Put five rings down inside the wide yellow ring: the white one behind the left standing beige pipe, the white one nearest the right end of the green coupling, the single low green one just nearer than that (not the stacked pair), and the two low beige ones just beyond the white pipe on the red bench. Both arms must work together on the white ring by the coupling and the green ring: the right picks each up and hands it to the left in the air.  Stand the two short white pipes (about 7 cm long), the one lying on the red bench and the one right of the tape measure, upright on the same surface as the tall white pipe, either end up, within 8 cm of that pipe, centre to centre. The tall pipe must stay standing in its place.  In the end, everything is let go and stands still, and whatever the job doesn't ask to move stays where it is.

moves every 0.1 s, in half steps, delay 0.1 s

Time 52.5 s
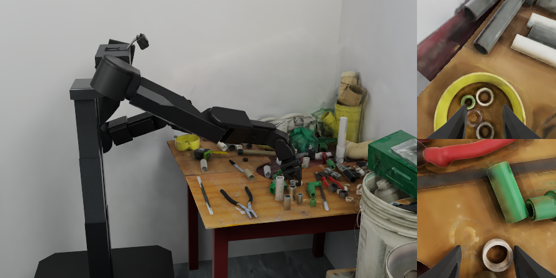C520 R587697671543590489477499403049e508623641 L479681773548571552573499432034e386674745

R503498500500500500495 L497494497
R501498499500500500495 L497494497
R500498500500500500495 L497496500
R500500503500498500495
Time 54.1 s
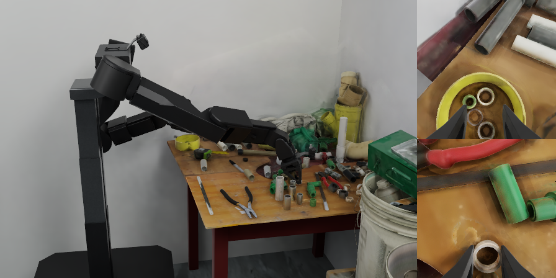C520 R587697671543590490477500403025e508623641 L479681773549570552573499432034e385674745

hold
R501500496
R501502496
R503500494
R501500493500500500514
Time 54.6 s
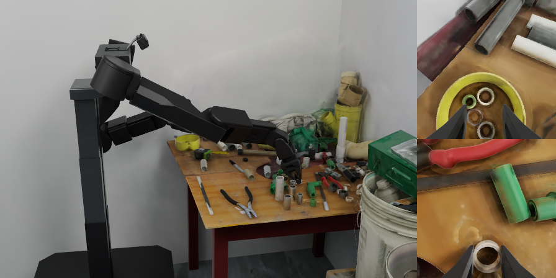C520 R587696672543590490477500403026e508623641 L479681773549570552573499432034e385674745

R500502494
R501500496499500499496
R500502503500500500495
R497502506500500500495
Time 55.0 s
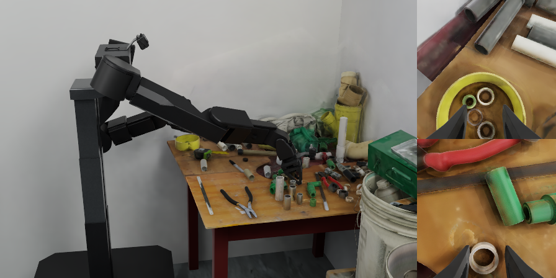C520 R587696670543590490477500403031e508623640 L479681773549570552573499432034e385674745

R497502506
R499502504
R497502503
R497502503
R499502504
R497502503
R499502504
R497502506
R499500504
R499500504
R499500504
hold
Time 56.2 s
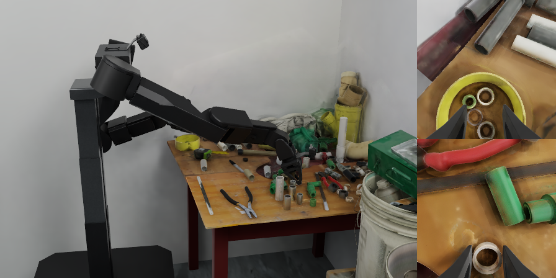C520 R587696670543590489477500403029e508623640 L479681773549570552573499432034e385674745

hold
hold
hold
R500500500500500500495
R500500500500500500495
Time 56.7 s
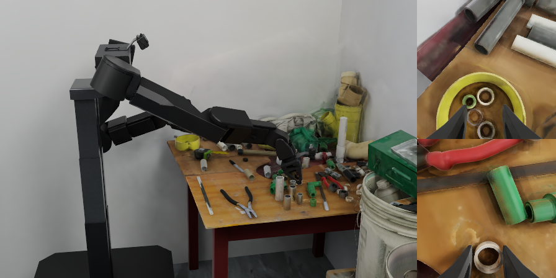C520 R587696671543590490477500403028e508623641 L479681773549570552573499432034e385674745

R500500500499500501495
hold
hold
hold
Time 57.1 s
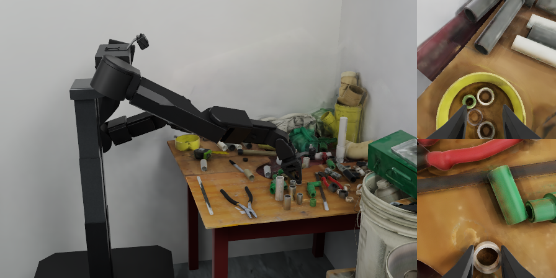C520 R587696671543590489477500403026e508623641 L479681773549570552573499432034e385674745

R501500499500500500509
R501498499
hold
hold
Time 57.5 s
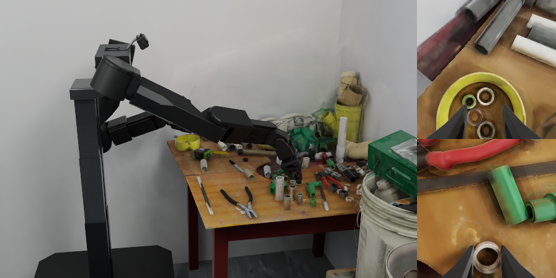C520 R587696671543590489477500403026e508623641 L479681773549570552573499432034e385674745

R503496497 L511494491497504497509
R503494497 L522490482494508492509
R507488498 L551476460487518479507
R510482498 L572464444482526472500
R513476498 L593446431479532464500
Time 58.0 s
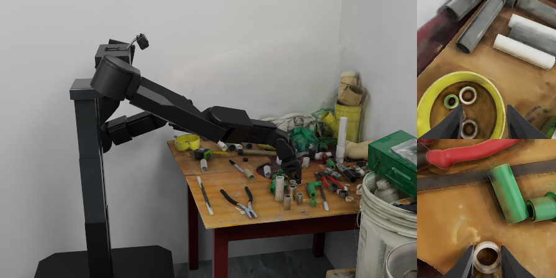C520 R587696671542590490477500403026e508623641 L484679767558569542567489427043e387675745

R516472498 L602440423476536458500
R514476500 L599440423478538460500
R510482498 L591442426478538460500
R506490497 L583446430476536461500
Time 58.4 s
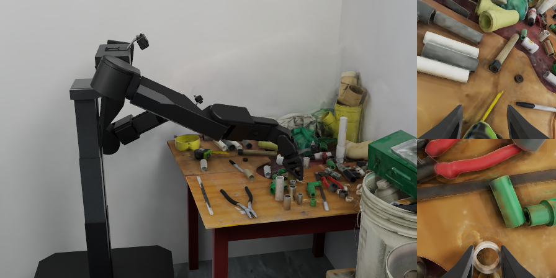C520 R588693671542590490477500403026e509621641 L504668750584553511537458417043e395676747

R504492498 L574454433476534464500
R506494500 L566460436476534464500
R506494500 L559464437476536464500
R504494498 L552466442476534467500
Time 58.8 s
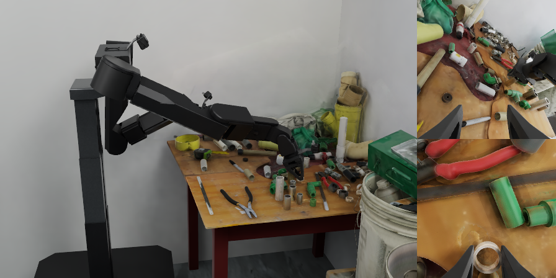C520 R588693671542590490477500403026e509620641 L517655732595523476496436423043e403677748

R504492501 L551468446476534467500
R504492504 L548474441478532468500
R503494503 L548488441482528475500
L539512444488518489500
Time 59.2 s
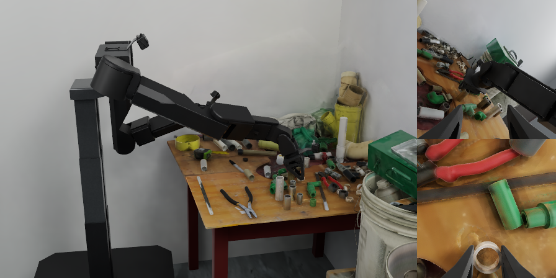C520 R589692671542590490477500403026e509620641 L525645718587491452460431440043e411677750

L535526454494506500500
L523526464
L516516471
L512506490
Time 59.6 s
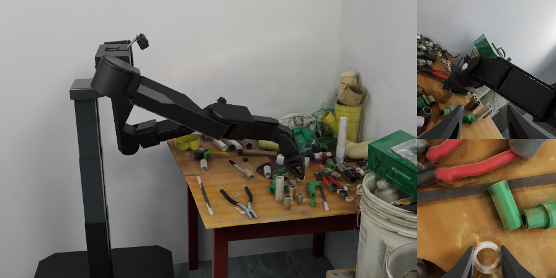C520 R589692671542590489477500403026e509620641 L529648710584487448455430445043e416677748

L510500495
L508500497
L508500497
L507500498
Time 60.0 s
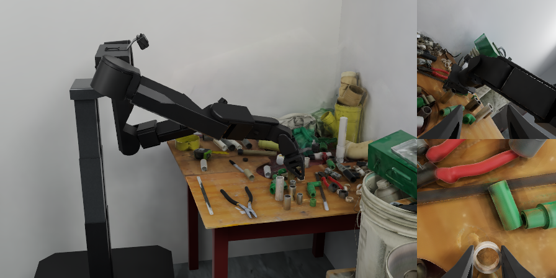C520 R589692671542590489477500403026e509620641 L530648709584487448455430445043e417677747

hold
hold
hold
hold
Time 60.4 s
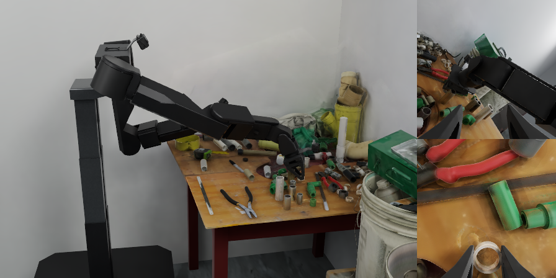C520 R589692671542590489477500403026e509620641 L531648709584487448455429445043e417677747

R501496499
R503492500
R507474498
R511456497
R506428503506500500500
R500412494509502503500
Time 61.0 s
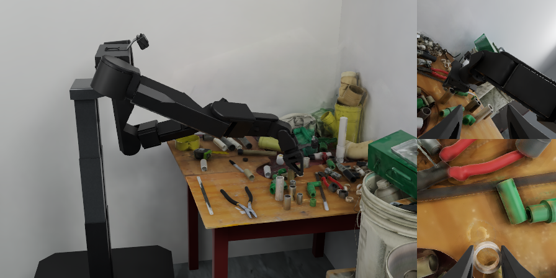C520 R588687674540591491477500403026e510618640 L531648709584487448455429445043e417677747

R475430509527502509500
R450452533544504520500
R428470553556502528500
R424480552555502529500
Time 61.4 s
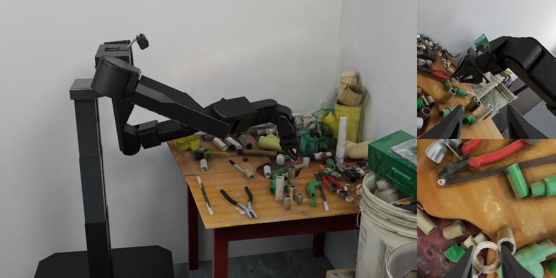C520 R581674679530595509473518405026e511617629 L531648709584487448455429445043e417677747

R425482545555504529500
R429478538553508528500e466568460
R433476533555508529500e461574466
R436476533556508528500
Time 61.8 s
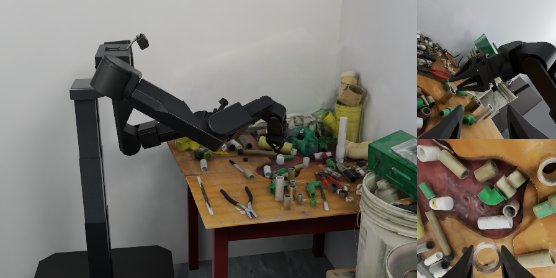C520 R565670690510589544464545418026e506626622 L531648709584487448455429445043e417677747

R440476526555508529500
R445474517555508529500
R449476513553508531500
R451476511553508531500
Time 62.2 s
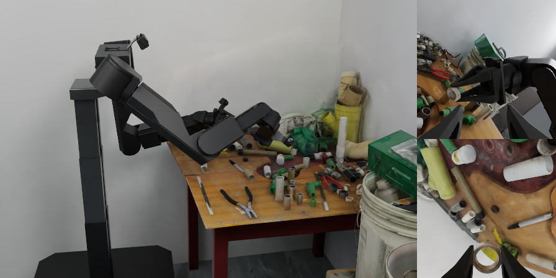C520 R552665698495567574449562441026e498640619 L531648709584487448455429445043e417677747

R454474511555508529500
R452472516556508531500
R452474516555506532500
R455474510555506529500
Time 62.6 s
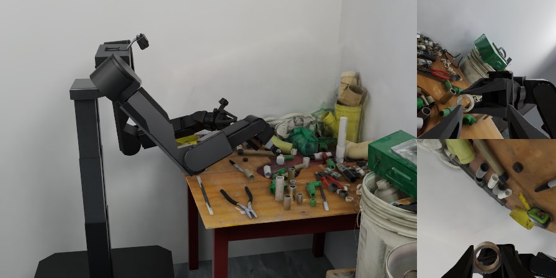C520 R543660700487533594433566467026e487653619 L531648709584487448455429445043e417677747

R462478505549508527500
R465482505545508525500
R476486505532504519500
R487490502522504512500
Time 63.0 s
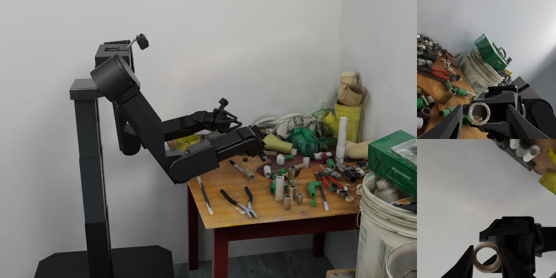C520 R535656702487500599420560490026e476663625 L531648709584487448455429445043e417677747

R497494497510504507500
R501496496506502503500
hold
R500504497
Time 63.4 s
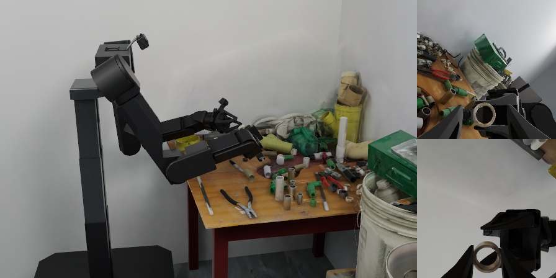C520 R534654703488494599418558494026e473664627 L531648709584487448455429445043e417677747

R500504497
R500504497
R500504497
R500504497
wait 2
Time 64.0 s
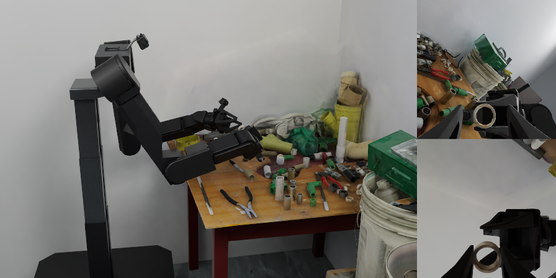C520 R533654702488493599418557495026e473665627 L531648709584486448455429445043e417677747

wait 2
L500502497
L501504493
L505510483
L508516474
L510518471
L511518474
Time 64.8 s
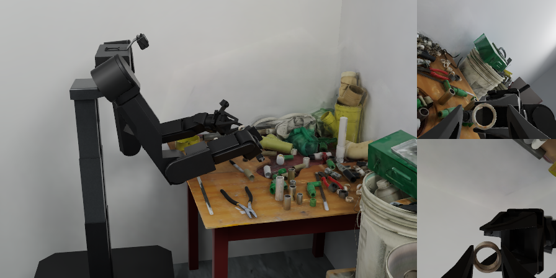C520 R533654702489493599418557495026e473665627 L532650706585486449455429445043e418678745

L508514480
L504510481e507498507
L501508487e507498513
L501508490
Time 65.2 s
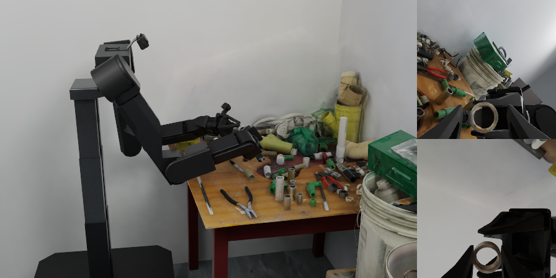C520 R533655702489493599418557495026e473665627 L534651702585485449455429446043e420678744

L502508504503502500495
L500508506503500500495
L499508507504500501492
L497508503504500501492
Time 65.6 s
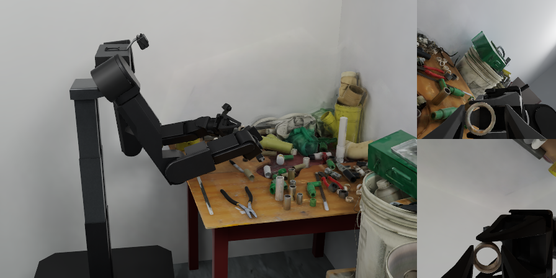C520 R533655702489493599418557495026e473665627 L534651701584485448454429446037e421678744

L497506503504500501492
L497504503503502500492
L497502500501502499492
L499502501500500500492
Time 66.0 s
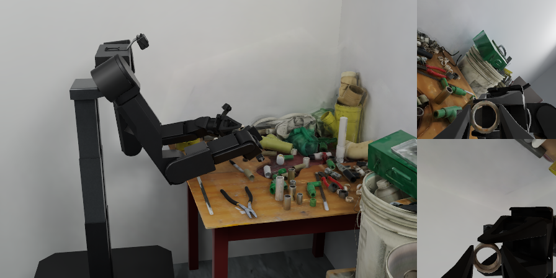C520 R533654702488492599418557495026e473665627 L534652702584486448454430445026e421677745

L499502499499500501492
L499500499500500500495
L499500499500500500495
L499500499500500500506
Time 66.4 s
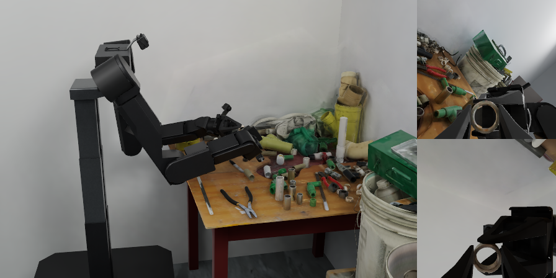C520 R533654702488492599418557495026e473665627 L534652702584486448454430445025e420677745

hold
hold
hold
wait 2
R501500499499500499514
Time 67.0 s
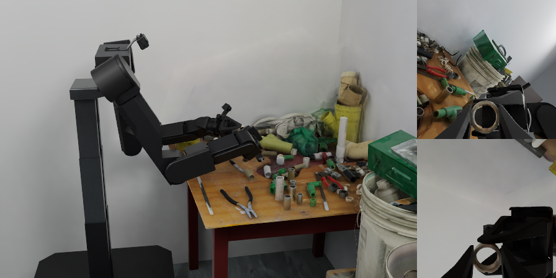C520 R533654702488492599418557495026e473665627 L534652702584486448454430445025e421677745

R501500499499500499513
R500502500500500500508
hold
hold
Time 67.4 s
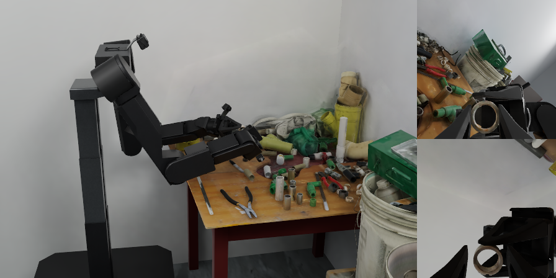C520 R533654702488492599418557495037e473665626 L534652702584486448454430445025e421677745

hold
R502502486
R503502473
R503508450494496495500 L490500510
R502514433491492489500 L479504516
R490522455485478475500 L459514541506492508500
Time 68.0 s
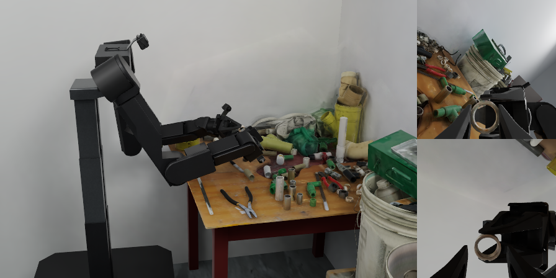C520 R533655697486492599420559493037e474664622 L533652702584486447454430446025e419677745

R481520488482466464500 L447520568513482515500
R475524515476460458500 L442516591523470522500
R472524515476458455500e564432461 L446514598531462529500
R472528512476458455500e564428464 L445502599531460526500
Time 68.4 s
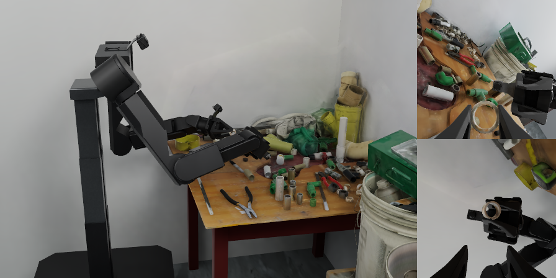C520 R529658696464508593443577471037e482656612 L525661715592508461476432431025e407678747

R475530504475458457500 L444500598531462526500
R479530508475460457500 L435506598531462529500
R479526513477458457500 L431508600531462529500
R489524512479458455500e557426507 L421510599529464527500
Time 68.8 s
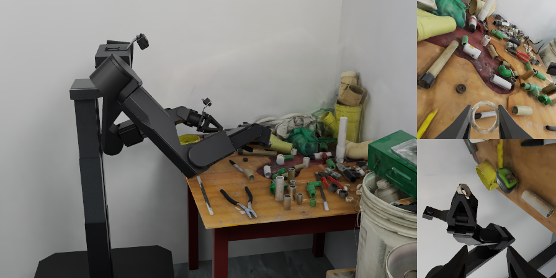C520 R523662698445535576482583448037e493643610 L513665735593537493514450414025e398677746

R499524507475458454500e558418511 L415512599528464529500
R511526500475460454500 L407518602529462530500
R516528501476460455500 L405518601529464530500
R520526508477460457500 L407524596528466532500
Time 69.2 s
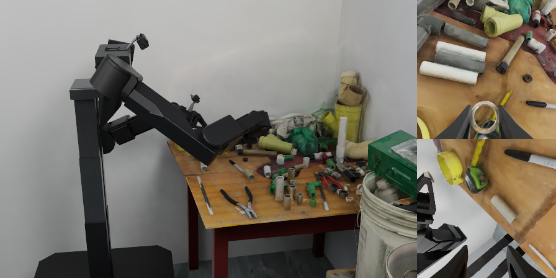C520 R523666700443564552527574438037e503630613 L496670755579555527546477414025e389675747

R525522518477458454500 L411526595525466532500
R532518524479458455500 L444540560508480527500
R537520521479458455500e533428567 L471552531496492521500
R549520515479460458500e529424568 L489546514493498516500
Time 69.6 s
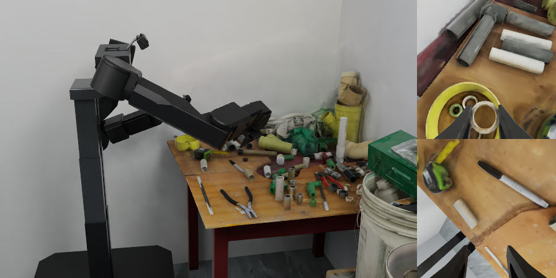C520 R529670703457586526566550444037e510618622 L482675769561564547563497423025e382673747

R562520507475460454500 L493538510495498511500
R568520512477462454500 L497520509499498507500
R560522515479460458500 L499510507
R564520514479460455500e504444578 L499506507
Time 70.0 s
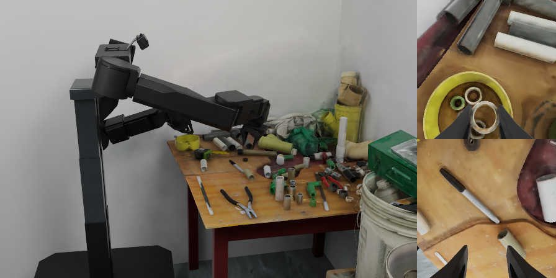C520 R541674705483598504592517464037e513606635 L481681770556569546564499423025e382673748

R568516512479462455500e501446575 L497504506
R569516502476464455500 L497504506
R555526508483470465500 L499502504
R535542500488482478500 L499502504
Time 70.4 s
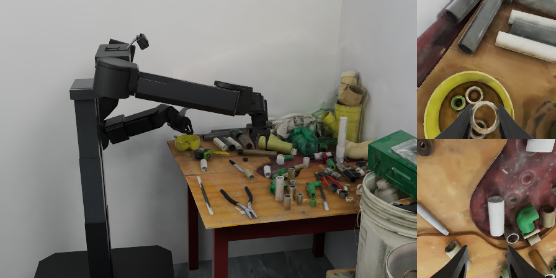C520 R554678707515599491598484491037e513599648 L481681770556569546564499423025e382673748

R521548495494494492500
R510544493
R504538493
R500518500
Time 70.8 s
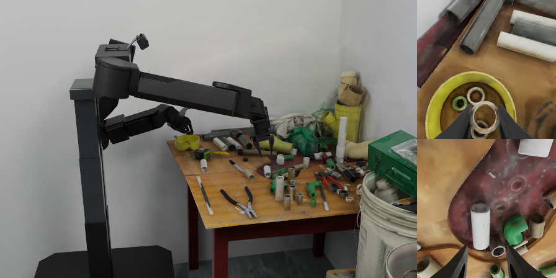C520 R559685706521597490597478496037e512601653 L481681771555569546564500423025e382673748

R497508503
R496506504
R496506504
R496506504
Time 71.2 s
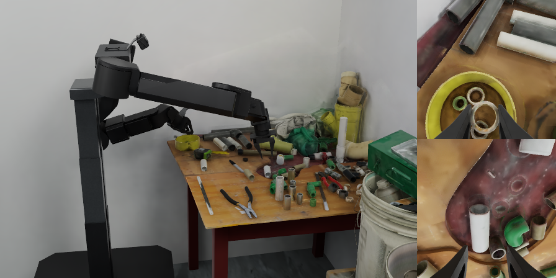C520 R559686706522597489597478496037e512602654 L481681771555569546564500423025e382673748

R496504504
R496504502
hold
hold
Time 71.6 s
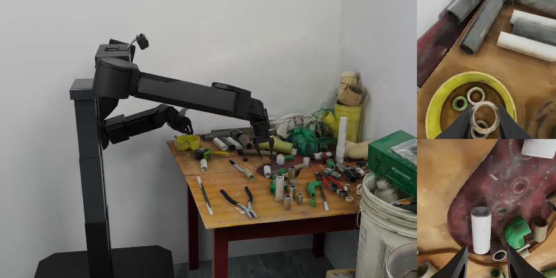C520 R559686707522597489597478497037e511602655 L481681771555569546564500423025e382673748

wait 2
R500504500500500500507 L501504499497500503500
R500510500500500500507 L503506500
R499522499500502500505 L504514501493500507500
R498530496 L506520503489500509500
R498536496 L510526504489500512500
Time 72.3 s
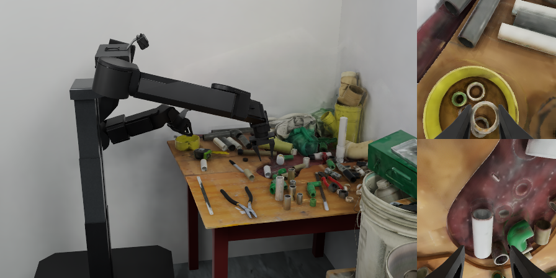C520 R558689707522597489597478497043e511604655 L480684770552574543564500423025e383673749

R503536494 L509532505488500516500
R505530494 L510530504488500513500
R508524494 L510524507489500512500
R508518494 L506518503492500509500
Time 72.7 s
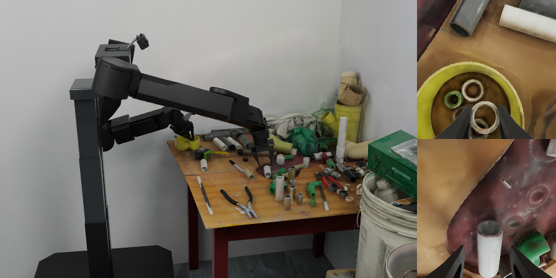C520 R558696706522597489597478497043e509608658 L481690771545582536564499423026e387674751

R508518494 L506508503496498504500
R507516496 L503502500499500501514
R507516496 L503500500500500500508
R507510496
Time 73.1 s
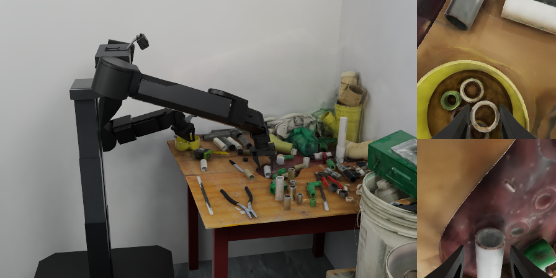C520 R559699705522597489597478497043e508610661 L481692771541584534564500423032e388674752

R507504496
R506502497 L501492499501500496500
R504500498 L498484496504500493500
R500500500499502499495e500508494 L488468489510500487500
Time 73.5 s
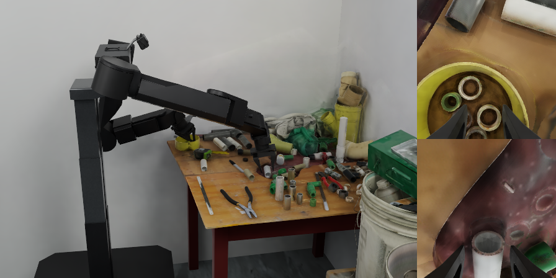C520 R560701705522597489597478496044e507611663 L482692772542584535564500423034e388674752

R500500500499502499495 L481452479515500481500
R493502507504502504492 L468444476516498477500
R499500501503502503492 L468444470518496473500
R503498497500502500492 L460448496523486470500
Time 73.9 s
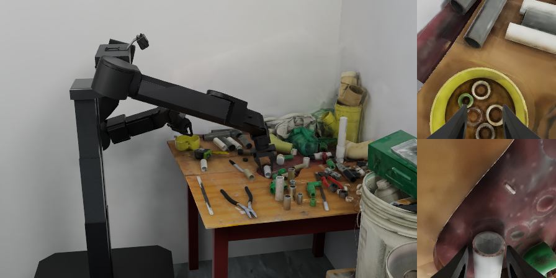C520 R560701705522597488597477497035e507611662 L478683773552571548566502425034e382672748

R503498497500502500492 L455460513523478470500
R503500497500500500492 L452468518522476477500
R503500497500500500492 L454472517519478480500
R501500496499500499492 L466478512512484484500
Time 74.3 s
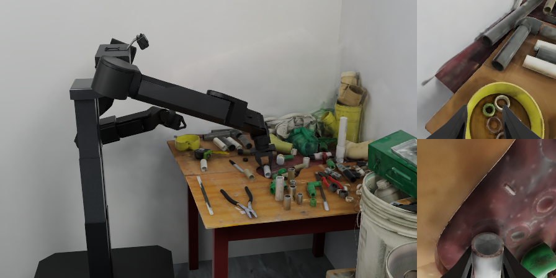C520 R560701705522597488597478496026e507611662 L471674777556549567576501436034e373670740

R501500499499500499495 L475490506505490491500
R500500500500500500495 L486492500503494494500
R500500500500500500506 L490498496
L493500493e497498500
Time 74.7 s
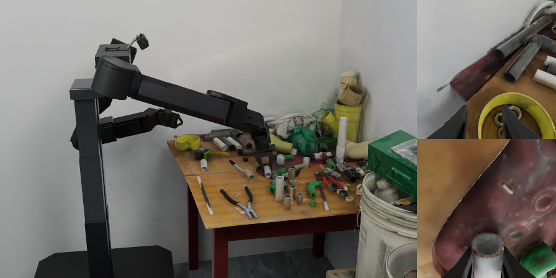C520 R560701705522597488597477496026e507612662 L468672779554541573580501440034e370669737

L494500495e497498500
L500500492
L500498492
L498498493
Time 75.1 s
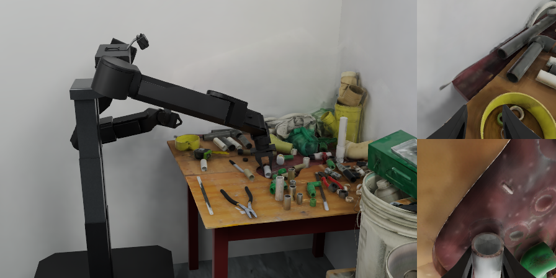C520 R560701705522597488597477496026e507612662 L467672780553541574581500442034e370669737

L500498494
L501500496
hold
hold
